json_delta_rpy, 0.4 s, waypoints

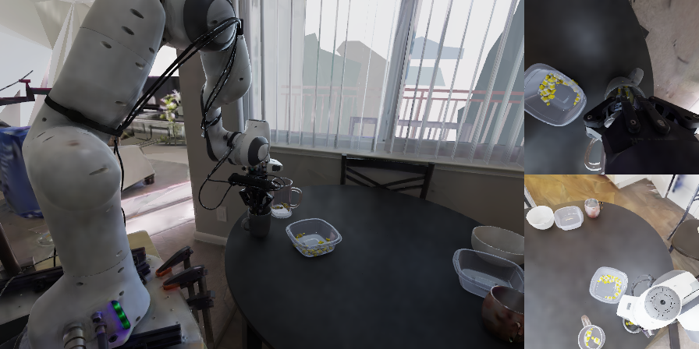R 496 205 96, -2 0 -100, -50 87 1, 14. Camera 21 -518 611, 53 76 -38, 82 -57 1

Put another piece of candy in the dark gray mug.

{"arm": {"position": {"x": 17.8, "y": 4.7, "z": -16.0}, "rotation": {"roll": 0.7, "pitch": -1.0, "yaw": 0.3}, "grip": 0.00}}
